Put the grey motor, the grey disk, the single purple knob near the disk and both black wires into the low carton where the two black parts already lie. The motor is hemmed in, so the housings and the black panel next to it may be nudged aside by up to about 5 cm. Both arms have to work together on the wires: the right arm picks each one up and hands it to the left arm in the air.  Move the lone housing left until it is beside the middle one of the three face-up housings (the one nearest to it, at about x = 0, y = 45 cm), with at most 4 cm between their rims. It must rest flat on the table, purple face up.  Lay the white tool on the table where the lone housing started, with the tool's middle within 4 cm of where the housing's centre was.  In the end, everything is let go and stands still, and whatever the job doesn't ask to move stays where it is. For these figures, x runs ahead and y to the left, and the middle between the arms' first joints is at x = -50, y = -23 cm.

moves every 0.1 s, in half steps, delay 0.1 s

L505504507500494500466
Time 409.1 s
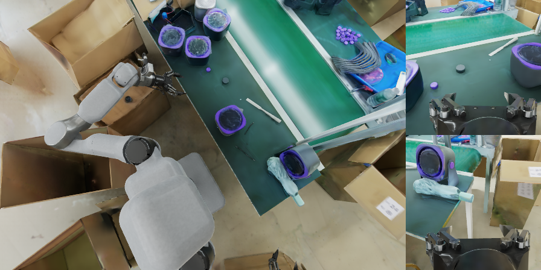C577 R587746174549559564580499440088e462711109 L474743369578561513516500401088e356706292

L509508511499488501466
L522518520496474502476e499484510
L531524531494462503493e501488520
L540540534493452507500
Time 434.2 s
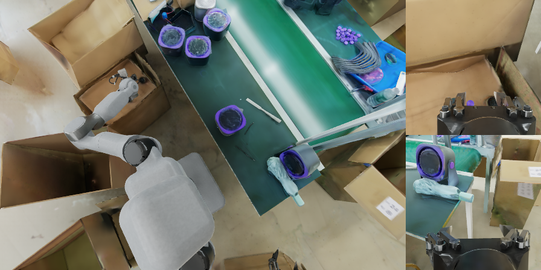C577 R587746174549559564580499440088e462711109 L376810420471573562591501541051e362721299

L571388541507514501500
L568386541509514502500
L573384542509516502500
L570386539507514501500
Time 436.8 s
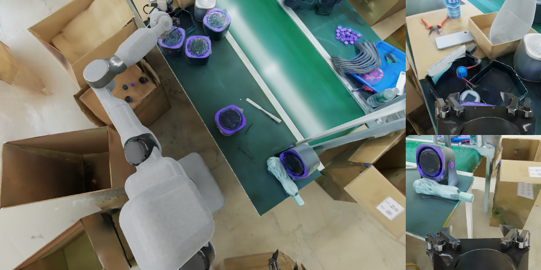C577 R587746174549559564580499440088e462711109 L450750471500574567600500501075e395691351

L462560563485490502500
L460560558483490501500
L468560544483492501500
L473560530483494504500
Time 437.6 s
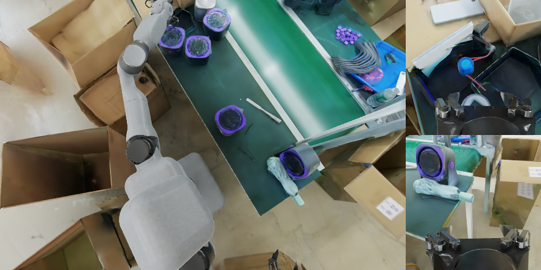C577 R587746174549559564580499440088e462711109 L446771484497586550600499508075e424686362

L493502496
L499500486
L499500477
L503502473
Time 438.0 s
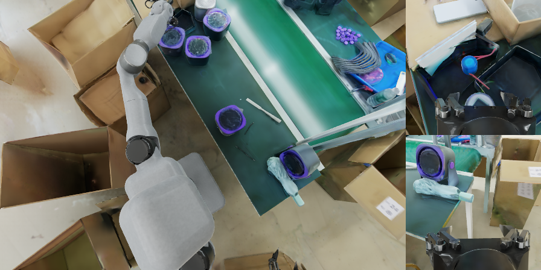C577 R587746174549559564580499440088e462711109 L444772483496586550600500508075e423685362

L506502470
L507502469
L506504473
L506506478
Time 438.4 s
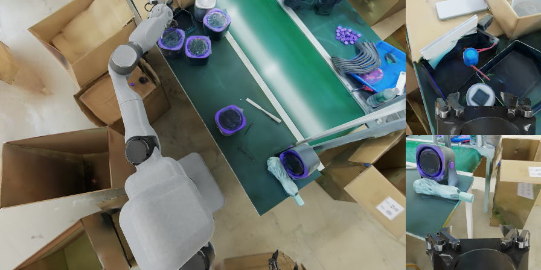C577 R587746174549559564580499440088e462711109 L444771479496586551600500509076e415684360

L504506487
L500506492
L498506493
L497506494
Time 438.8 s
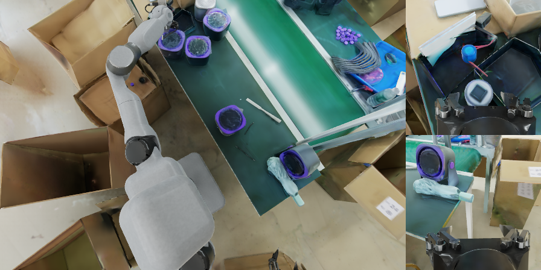C577 R587746174549559564580499440088e462711109 L445771477496586551600499508076e413684360

L497506494
L497506494
L497504494
L497504494e503492500
L497504497e504492501
L496504499
L497504497
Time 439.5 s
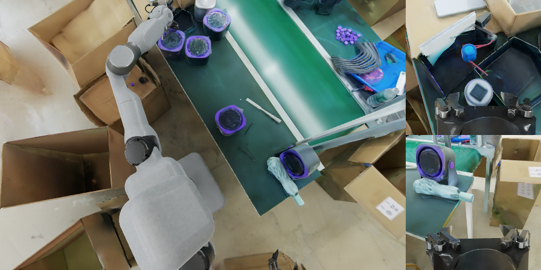C577 R587746174549559564580499440088e462711109 L445771477496586551600500508076e414683360

L497504497
L496504502
L496506507
L493506510
L492504512
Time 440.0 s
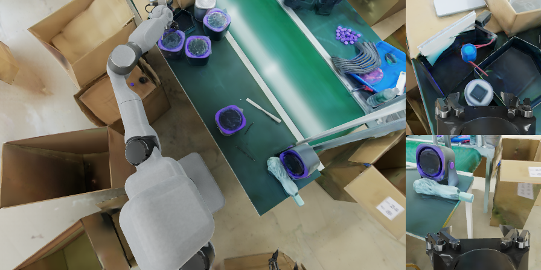C577 R587746174549559564580499440088e462711109 L445772477496586550600500508076e415683360

L495500509
L499496504
L503496503
L503496503
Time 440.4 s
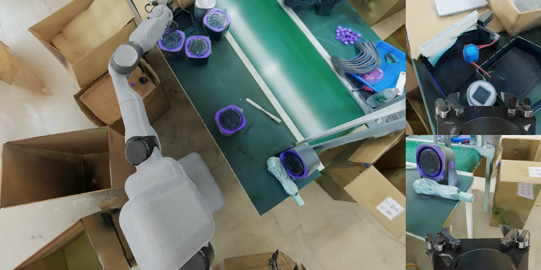C577 R587746174549559564580499440088e462711109 L444773478496587550600501508076e416683360

L502496504
L503496503
L503496503
L503496503
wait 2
L501500501500500500460
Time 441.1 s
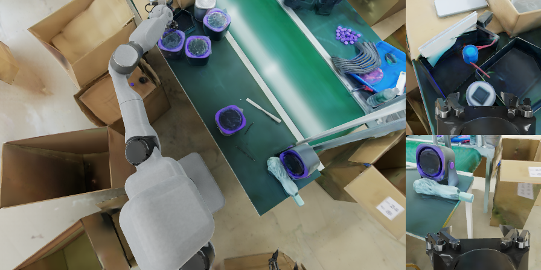C577 R587746174549559564580499440088e462711109 L444773478496586550600500508076e416683360

L500500500500500500460
L500500500500500500460
L500500500500500500460
L500500500500500500460
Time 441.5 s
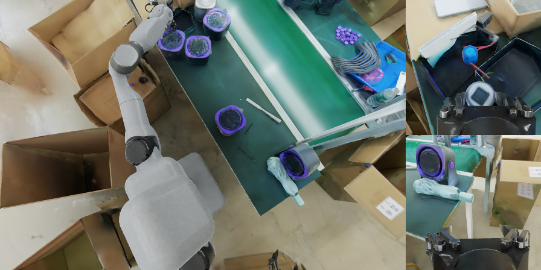C577 R587746174549559564580499440088e462711109 L445772479496586550600500508053e417683361

L500500500500500500460
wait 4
L500494500
L500486500503500500490
Re497458492 L497464500507500501490
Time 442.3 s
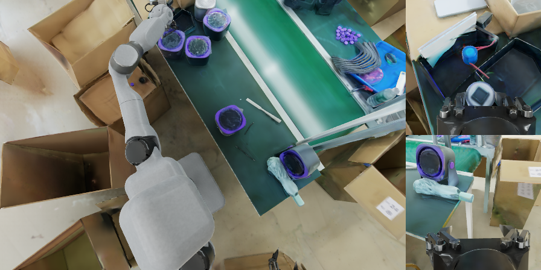C577 R587746174549559564580499440088e462711109 L445772479496586550600500508053e416683360

Re497444489 L500448500510500501490
R497504497 L506420500517502499490
L508400500523502499490
Re500452492 L499396489524500498490
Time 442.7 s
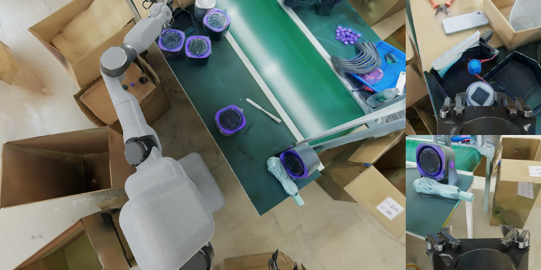C577 R586746174549560564580499440088e462705108 L442760479493581558600503508053e406685357

Re500438492 L493398478525500496490
L468424458522496496490
L446448440521494498490
L430480425515494498490
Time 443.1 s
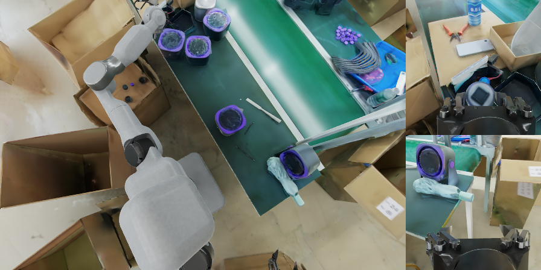C577 R586746174549559564580499440088e462700107 L435743473490570571599502512053e390697347

Re503448494 L421500417510494498490
R496500513500496500468e507446493 L420524419504494498490
R490506523499494501468 L420540421500496497490e435522414
R483500555501486499477 L417558424496496499490e435498414
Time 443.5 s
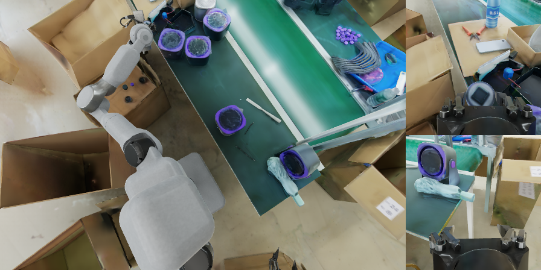C577 R586746175548560565581499442071e463694106 L418745457488566574599500517053e376714331

R474502579504480498493 L413566426493496502490
R462504604504474498500e539478487 L422576426492496500490
R457504615504470498500e552478485 L426578427490496499490e454480423
R452506624503468500500 L442588430490496499490e460460437
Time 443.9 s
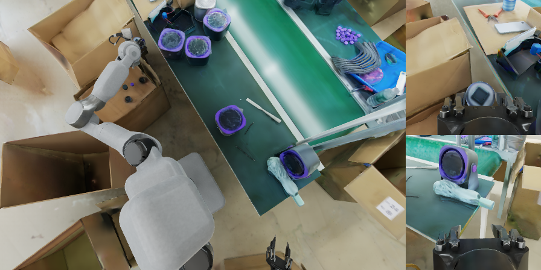C577 R580746192538558572589498454056e469693104 L402759442486570570598500520053e366716314

R453506622504468498500 L446594432492494500490
R453506622504468498500 L460610431490494499490
R454506621504470498500 L472616433490492499490e487492469
R453506622504470501500 L477618436490492499490e491492478
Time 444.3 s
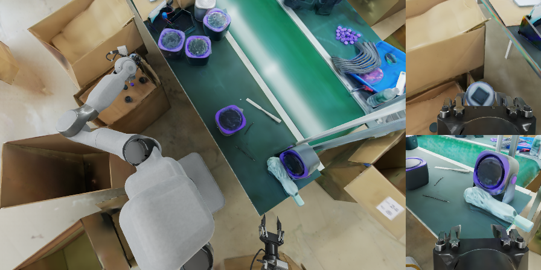C577 R572748216522557579597497476056e485692102 L392779429484574566597499525053e361713303

R452508621504470501500 L477620433490494499490
R453516620503472500500 L473620435493492499490
R454522618503474503500 L473620438491490498490
R454526618503476503500 L471622455490490499490
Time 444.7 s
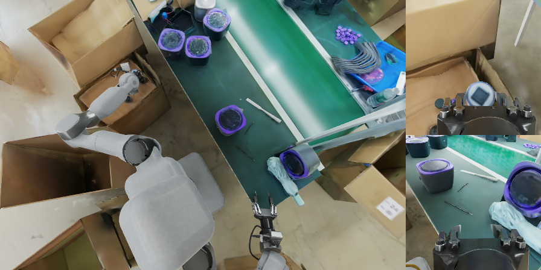C577 R563750241505556583600496496056e512692104 L388802417481577561595500530053e360714299

R460530615501478501500 L463620472490492499490
R457534615500478503500 L456620495490492496490
R458536614500478506500 L448620512490490496490
R458536614500478506500 L447616522491490498490
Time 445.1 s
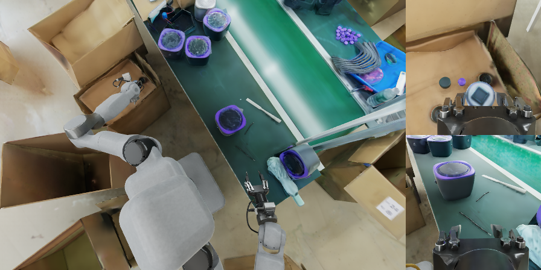C577 R555756265491556582599495514056e543690118 L381827413480582554594499535053e363722301

R464538613499480504500 L449614524491490498490
R464538611500482503500 L457596518493492499490
R465534612502482504500 L467578516494494500490
R469532593502488504500 L483556509
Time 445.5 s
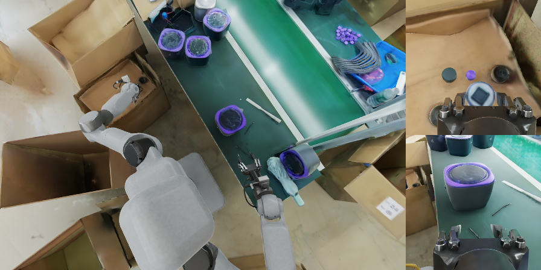C577 R546763288478557579595496530056e566690141 L373848417479585548591499540053e371732309

R478528577502492504500 L490538505
R485522549e525500561 L497522503
R493514531e515494540 L497514500
R496510513 L500506500
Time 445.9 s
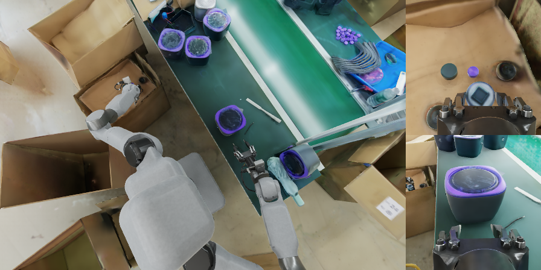C577 R542767301472557577593496536056e574691158 L371855418479585547591500541053e375736312

R495504506
R497502503 L499500501500500500516
R497502503 L497500500500500500516
R497502503 L499500499500500500514
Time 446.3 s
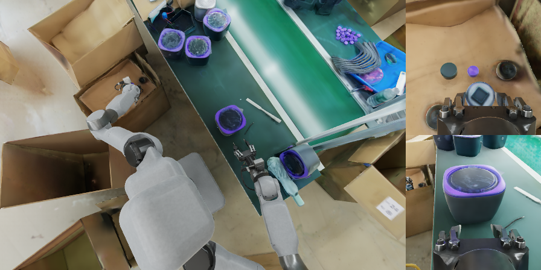C577 R542767302472557577593496536056e575690160 L371855418479585547591500541058e375736312

R497504503 L500500500
hold
hold
hold
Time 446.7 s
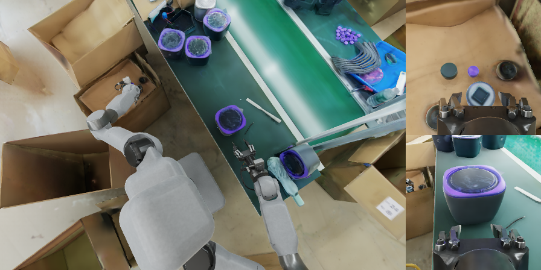C577 R542768302472556578593497535056e575691160 L371855418479585547591500541067e375736312

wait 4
R497500506 L504488496
R496500510 L508476491
R491498522 L522446482
R489498533 L533422473
R485498540 L552400469
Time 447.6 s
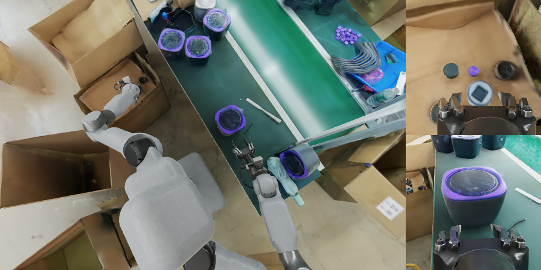C577 R541768306472556578594497535056e576691164 L373848415478586547591501542067e371732309

R486500542e512492549 L565392465
R485500546e511492553 L579390464504512498500
R485500549503500500500 L585392464507520498500
R483498557506502500500 L586398459510532498469
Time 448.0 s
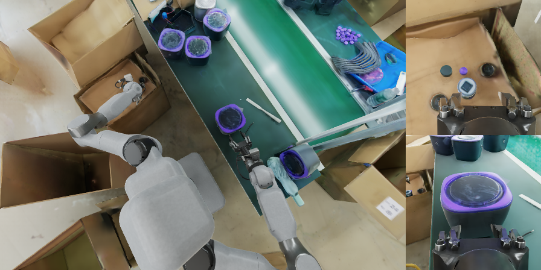C577 R537768314472556578593498535056e578692174 L385827408480585549593500538067e363722300

R482498565507502501500 L592398459514542497469
R475496569509500502500 L590402455514550497478e470436429
R479498570509502502500e502504569 L590404455515552498494
R478498569509502502500e499498572 L590404455517552496500
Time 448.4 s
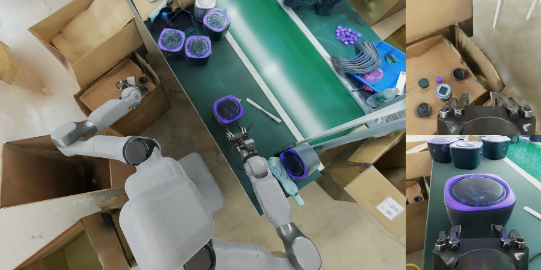C577 R532768328472551581594497534056e579695186 L403807400499579561600496507037e357710288

R479498567507502501500 L591406453517552496500
R479500567506502503500 L586406454515552498500
R476498570509500502500 L587406455515552498500
R476496570509502502500e489506568 L584406455515550498500
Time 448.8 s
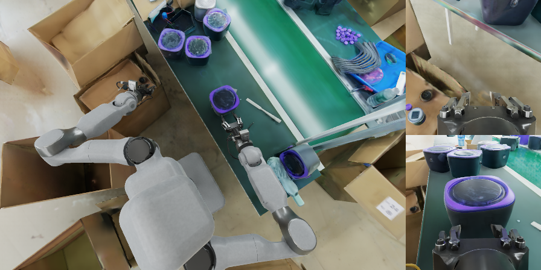C577 R527768342472547584594497533056e579697200 L421787391526571565595495468036e354696278

R479498570509502502500e485502570 L586406457517550496500
R479500570507500501500 L576414461515546498500e504472463
R483502569507502501500 L566424466514542499500e503492467
R480498569509504502500 L546446480510528498500
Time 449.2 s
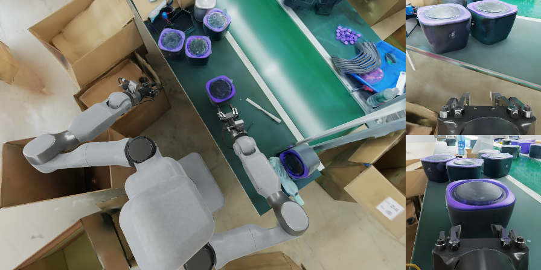C577 R522768356472541587595497532056e575699214 L438770382549564559577499437036e354686271

R478498569509502502500 L529464489507516498500
R478498569509500502500e473510562 L514484494503506500500e501518487
R479496567509502502500e470508562 L506494497e499528486
R483500560506502500500 L506496500
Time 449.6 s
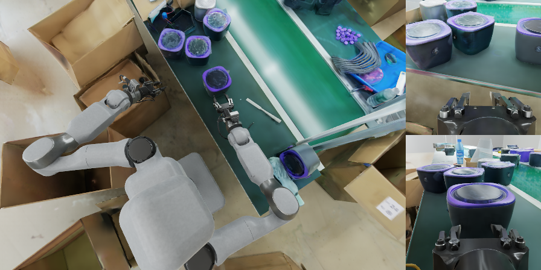C577 R517767370472535589595497530056e570704225 L442764380555562556571501429036e354687268

R485500554506502503500 L503498500
R491498543506500503500
R493498534504500501500
R495498523 Le501518493
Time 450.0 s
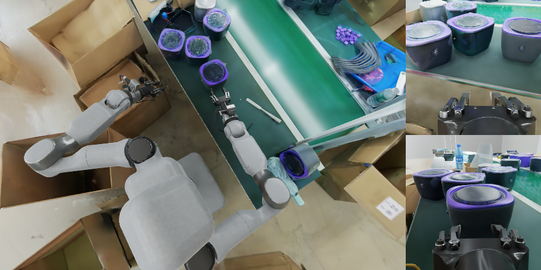C577 R514767380473532591595497530056e565707233 L443764380556561556571501429036e354689267

R495498514503502503500 Le501520490
R497496506
R500498503
hold
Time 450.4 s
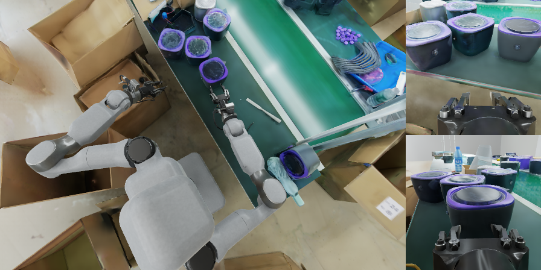C577 R513767382473530591596497529056e564714233 L443764380556561556571501429036e354691266

hold
hold
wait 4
R502496489
R507492477
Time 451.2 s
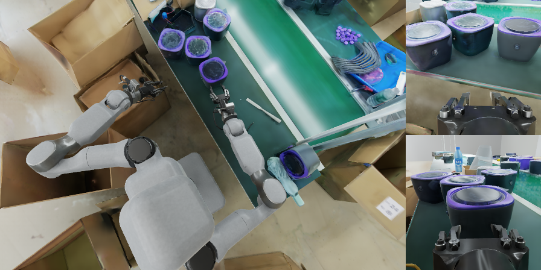C577 R513767382473530592596497529056e564713232 L443764380556561556571501429036e354691266

R520490448494506500500e532458465
R531490425489512501500e540444450
R539496401482518499470
R543504388476526502470
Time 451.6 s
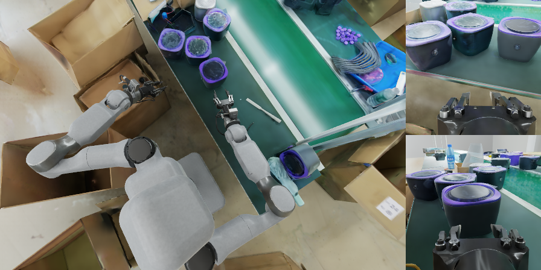C577 R521765371481535592598499521052e570707224 L443764380556561556571501429036e354691266

R546506382471532506478
R546506385468534506494e524448444
R550506386469536504500e518444454
R553508386468536503500
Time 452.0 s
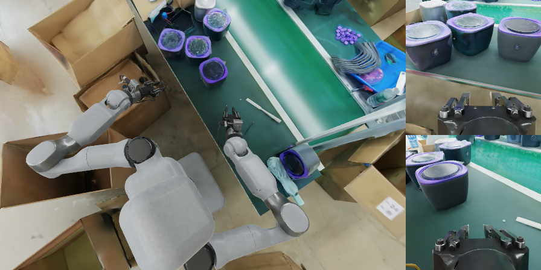C577 R534768348502554584600504494027e576699211 L443764380556561556571501429036e354691266

R553512383466536504500
R556504388469536504500
R554512400472534504500
R554518411473532503500
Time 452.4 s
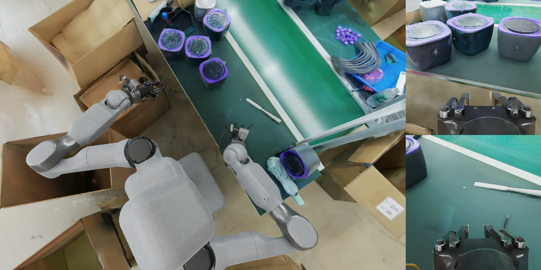C577 R546770324522573565594502466027e578692203 L443764380556561556571501429036e354691266

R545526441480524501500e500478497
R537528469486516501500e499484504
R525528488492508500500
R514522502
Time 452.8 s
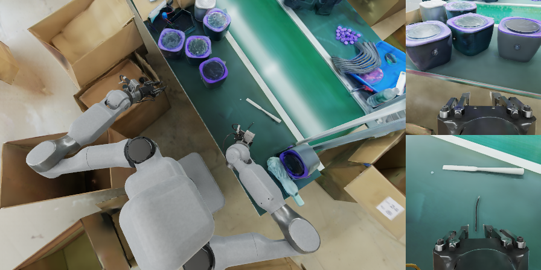C577 R555775314530581551587498452027e579689202 L443764380556561556571501429036e354691266

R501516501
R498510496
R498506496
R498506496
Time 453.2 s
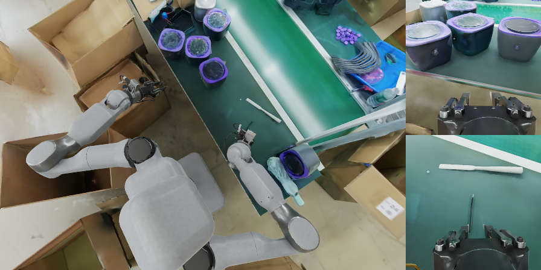C577 R556777314530581550587498451027e579690203 L443764380556561556571501429036e354691266

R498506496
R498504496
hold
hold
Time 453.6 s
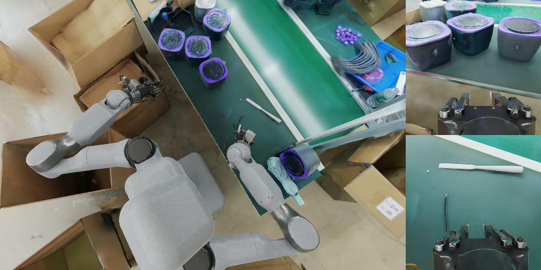C577 R556777314530581550587498451027e579690203 L443764380556561556571501429036e354691266

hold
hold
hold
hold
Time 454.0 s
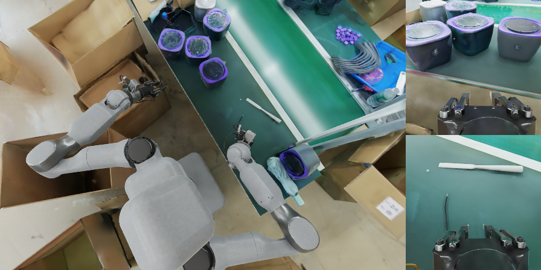C577 R556777314530581550587498451027e579690203 L443764380556561556571501429036e354691266

R495500506
R488500510500496500500
R471502523500488500500
R463500531500484500500
R458502534500484500500
